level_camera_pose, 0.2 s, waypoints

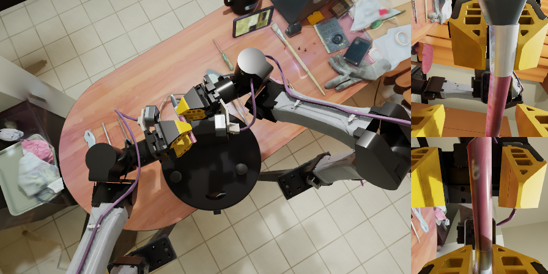R -54 500 150, -89 1 -46, -9 -98 16, 11. L -41 502 101, 91 1 41, -7 -98 19, 56. Camera 775, 0 98 18, 100 0 0
R487625288411501454491402516011 L490626275591501541493402519056

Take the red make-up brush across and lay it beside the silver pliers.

R487625288411501454491402516000 L489624278590500545493402516057
